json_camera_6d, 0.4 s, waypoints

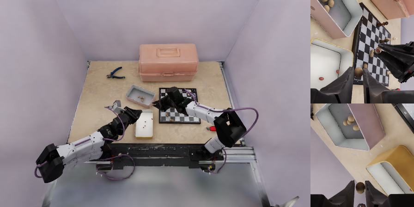R 1 2 957, -56 -9 83, 34 88 32, 14. L -99 49 910, 32 -60 73, 58 -48 -65, 14. Camera 962, 1 -48 -88
{"right": {"position": [0.001, 0.002, 0.957], "rotation": [0.759, -0.462, 0.460, 0.341, 0.883, 0.323], "gripper": 0.014}, "left": {"position": [-0.099, 0.049, 0.910], "rotation": [-0.744, -0.639, -0.195, 0.584, -0.481, -0.654], "gripper": 0.014}}

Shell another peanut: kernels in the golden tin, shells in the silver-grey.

{"right": {"position": [0.003, -0.001, 0.959], "rotation": [0.767, -0.458, 0.450, 0.340, 0.884, 0.320], "gripper": 0.011}, "left": {"position": [-0.093, 0.094, 0.942], "rotation": [0.065, -0.981, -0.185, 0.905, 0.136, -0.404], "gripper": 0.011}}
